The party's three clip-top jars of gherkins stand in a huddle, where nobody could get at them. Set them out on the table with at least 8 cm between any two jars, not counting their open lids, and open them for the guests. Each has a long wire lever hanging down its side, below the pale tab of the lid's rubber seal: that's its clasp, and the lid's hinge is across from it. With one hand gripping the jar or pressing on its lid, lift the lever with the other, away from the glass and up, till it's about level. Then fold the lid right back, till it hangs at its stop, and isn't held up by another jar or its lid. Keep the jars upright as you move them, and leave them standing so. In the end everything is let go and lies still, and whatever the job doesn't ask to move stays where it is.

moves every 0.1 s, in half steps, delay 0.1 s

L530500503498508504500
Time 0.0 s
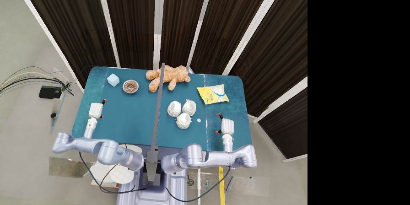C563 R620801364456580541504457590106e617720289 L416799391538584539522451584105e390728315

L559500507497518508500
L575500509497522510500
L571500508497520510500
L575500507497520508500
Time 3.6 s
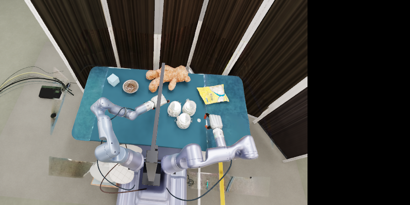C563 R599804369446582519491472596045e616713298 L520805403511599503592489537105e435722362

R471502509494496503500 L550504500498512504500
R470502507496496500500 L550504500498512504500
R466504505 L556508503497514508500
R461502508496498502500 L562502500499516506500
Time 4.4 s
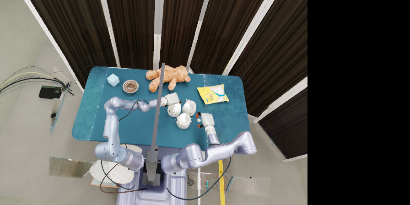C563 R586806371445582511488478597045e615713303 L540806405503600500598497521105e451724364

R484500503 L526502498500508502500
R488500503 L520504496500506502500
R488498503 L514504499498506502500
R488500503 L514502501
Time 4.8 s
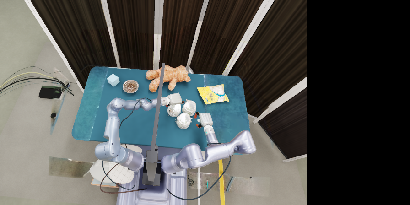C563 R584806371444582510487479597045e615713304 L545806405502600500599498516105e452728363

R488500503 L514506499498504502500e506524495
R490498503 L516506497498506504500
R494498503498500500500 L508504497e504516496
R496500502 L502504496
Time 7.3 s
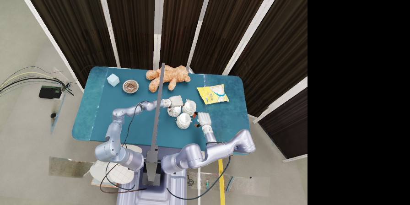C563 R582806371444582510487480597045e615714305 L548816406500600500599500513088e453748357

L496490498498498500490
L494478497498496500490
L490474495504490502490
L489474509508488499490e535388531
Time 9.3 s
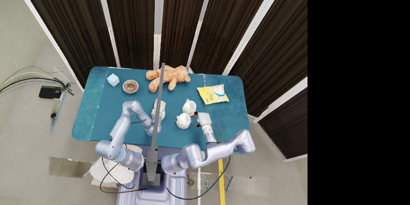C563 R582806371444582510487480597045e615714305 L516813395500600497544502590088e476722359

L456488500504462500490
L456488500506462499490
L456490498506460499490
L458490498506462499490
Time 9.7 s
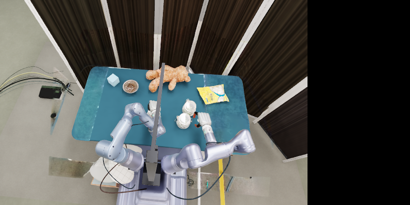C563 R582806371444582510487480597045e615714305 L506813393501600497515503599088e479726357

L458488498504462502490
L456488498504462502490
L454488498506462501490
L454490498506460501490
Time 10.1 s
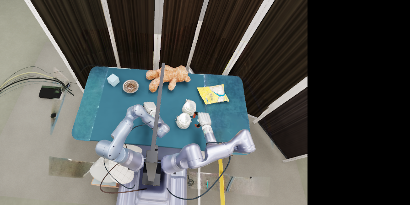C563 R582806371444582510487480597045e615714305 L497813391501600497488503599088e481729355

L452490498504460502490
L453490496504462502490
L451490496504460502490
L455490496504464502490
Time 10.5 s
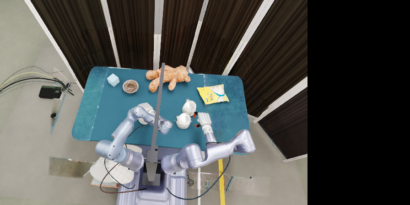C563 R582806371444582510487480597045e615714306 L489813389501600498462503592088e482732354

L460490498506468501490
R479498514498492504500 L470502501506478501490
R458496530495484509500 L476512502504486502490e511506493
R445494539493480507500 L486514503504492502490e513502493
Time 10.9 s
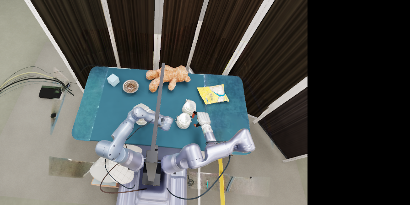C563 R578806373442581507484481597045e614713307 L482815387502600498445503583088e482734354

R441498537491480507500 L495508507504498504490
R445498533491482507500 L499508506
R446500529492484505500 L500504502502500500524
R440500527490484505500 L502502500500500498524
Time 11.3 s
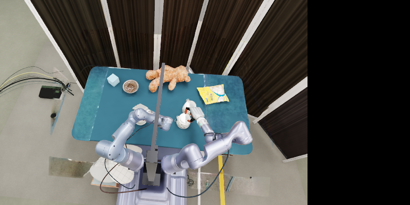C563 R568805379437578495473485595045e611709315 L481816388500600500443500582088e483735353

R440502523491484507500 L502502500500500498511
R437504520492484505500 L498492502506510495500
R435508514490486505500 L498488504507520491500e474466524
R435506512490486505500 L492486505505522491500e474464522
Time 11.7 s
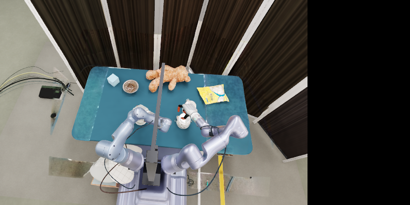C563 R554806385435574481462491592045e607709323 L482817387504600500448502585099e481734354

R439512510490488503500 L493488507505522491500
R434516504488490503500 L495492507505524491500
R436516500488490503500 L495494509505522491500
R440522497490492501500 L495496507507522489500
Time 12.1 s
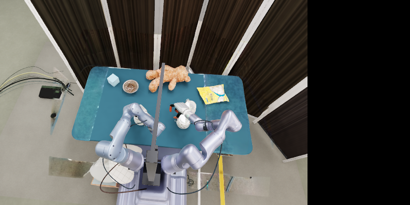C563 R540809386435570470455496589045e601710332 L482816387511599501464503593099e475729358

R437528496490494501500 L497496506507524487500
R441528493490494501500 L494498505505522491500
R445532495490496499500 L495498509507522491500
R443538493490498497500 L497498506505524490500
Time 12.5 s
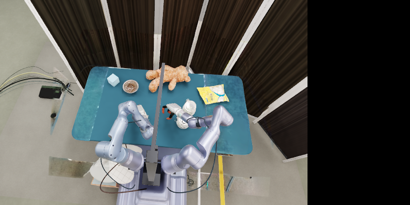C563 R528814385437568462451502587045e593713340 L481817387519598502480502598099e470727361

R445536493492500497500 L496498504505522490500
R452534500494502497500 L497496506505510493463
R456534504494502497500 L496496504502502500463
R462530503494500497500 L498496504502500500483
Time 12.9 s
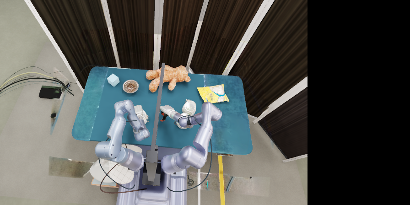C563 R517821384438567458450509586045e582717348 L481817387525597501492501600088e465727362

R470524503 L498496504502500500483
R484516501 L498496504502500500483
R488514501498502498500 L498496504
R489512507 L498498504
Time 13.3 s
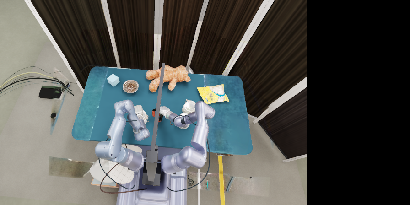C563 R511825384439566456450512586045e575720351 L481817387525597501492501600089e465727362

R486510505500502498500 L498498504
R490510505
R490510505498500498500
R492510505
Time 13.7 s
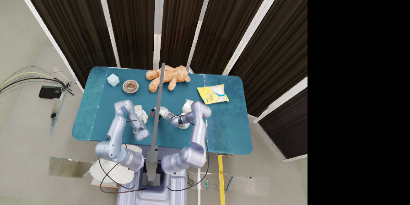C563 R508828385439566456451513586045e571721353 L481817387525597501492501600089e465727362

R490510503500500498500
R492508501 L500500502
R498504502
R502502504
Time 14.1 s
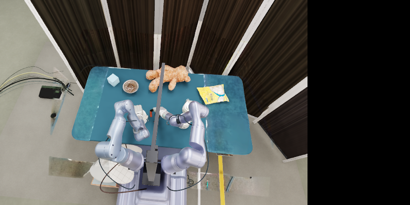C563 R506829385440566455451514586045e568722353 L481817387524597502492500600089e465727362

R504500504
R504500504
R504500504
R504500504
R502500504
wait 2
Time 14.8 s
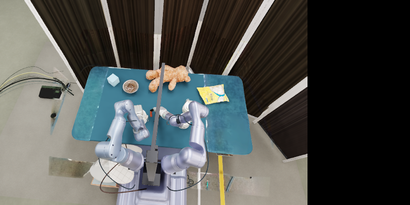C563 R506830386440567456451514586045e568722353 L481817388525597502492500600089e465727362

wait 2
R484522499
R466542501
R465534485
R476516478
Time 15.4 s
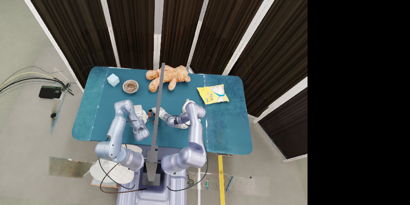C563 R502834386440567456452514587045e564726354 L481817388525597502492500600089e465727362

R488504479
R494502476
R498498478
R500496480
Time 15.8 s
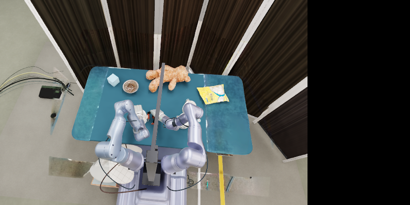C563 R501835383440567457452513587045e562728354 L481817388524597502492500600089e465727362

R509492485
R515490491
R522486494
R524484494
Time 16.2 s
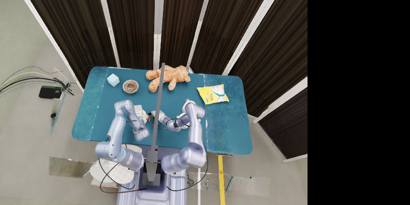C563 R503834380440567456452514586045e565726354 L481817388525597502492500600089e466727362

R522478494
R522472494
R516468497
R510466497
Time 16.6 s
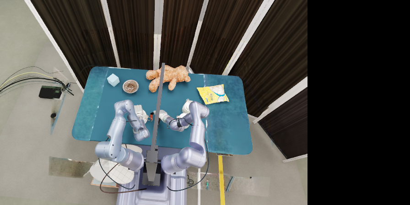C563 R507829379440567456452514586045e569722353 L481817388525597502492500600089e466727362

R518480502
R525492508
R523500506
R525482506
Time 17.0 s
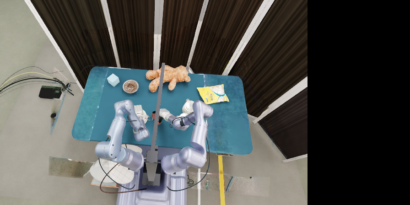C563 R511825380440567456452514587045e573717352 L481817388525597502492500600089e466727362

R531464505
R521474506
R504492500
R495500494
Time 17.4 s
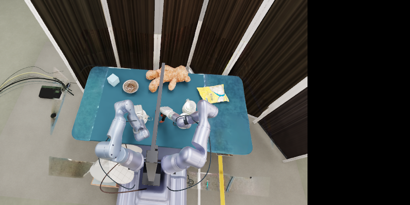C563 R516821381440567456452514587045e577713350 L481817388525597502492500600089e466727362

R496500498
R496500498
R496498498
hold
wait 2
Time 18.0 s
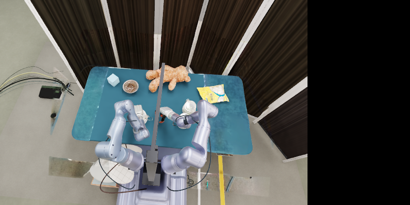C563 R516821381440567456452514586045e577713350 L481817388525597502492500600089e466727362

hold
L496494500497500488490
L494486501494500476490
L488480503491500469490
L486478505489500463490
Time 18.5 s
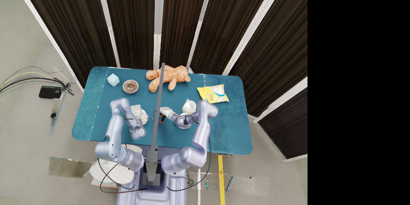C563 R516821381440567456452514586045e577713350 L481816387533594500492503600089e460724363

L484478505489500463490
L482478506491500463490
L482480506491500463490
L480482506491500463490
